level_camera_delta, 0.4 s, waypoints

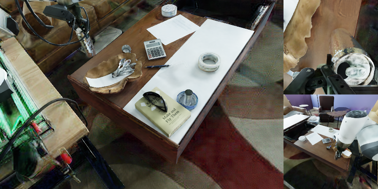R -348 523 807, 2 100 2, -86 1 51, 53. Camera 716, -8 79 61, 99 10 0

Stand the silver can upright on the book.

R497492490498500502499
